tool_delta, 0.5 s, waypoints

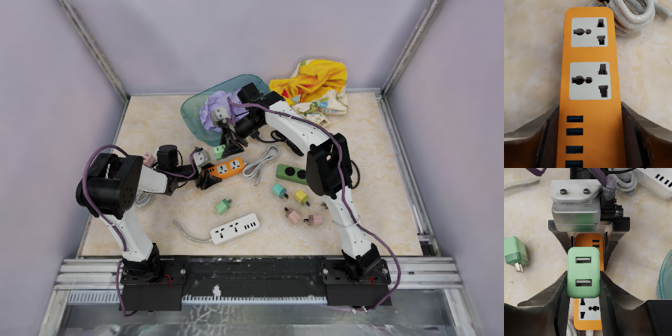R -119 706 464, -83 43 -36, -39 1 92, 26. L -157 839 454, 87 34 35, 38 0 -93, 49. Camera 857, -3 87 49, 100 3 0

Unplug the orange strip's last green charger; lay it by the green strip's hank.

R431471410497470505474 L521500487500500501515
